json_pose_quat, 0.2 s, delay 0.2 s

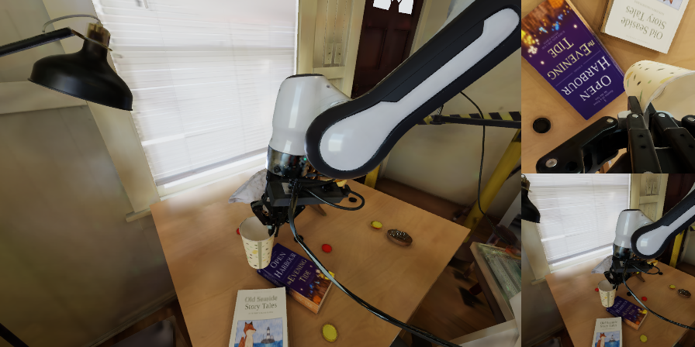R 620 102 179, 14 11 -98, 73 65 18, 7. Camera 469 432 532, 42 -78 -47, -89 -44 -5
{"arm": {"position": [0.620, 0.102, 0.179], "rotation": [0.043, 0.408, 0.908, 0.080], "gripper": 0.007}}

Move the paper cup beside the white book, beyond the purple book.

{"arm": {"position": [0.690, 0.124, 0.153], "rotation": [0.033, 0.456, 0.887, 0.067], "gripper": 0.008}}
